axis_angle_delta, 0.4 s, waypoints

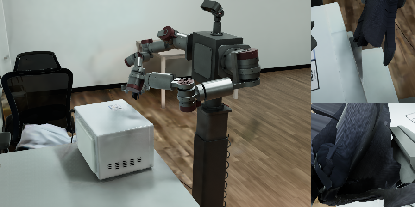R 358 -176 319, 31 85 -42, 94 -34 0, 36. L 398 -83 355, -18 -81 -56, -98 22 0, 81. Camera 941 1739 977, -32 -88 -34, -94 34 0

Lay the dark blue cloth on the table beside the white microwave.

right position: 0.0 0.0 0.0; rotation: 0.65 -0.38 -0.66 0.6; gripper: 0.0
left position: -0.7 -1.2 -0.6; rotation: 0.97 -0.23 -0.13 2.6; gripper: 8.3
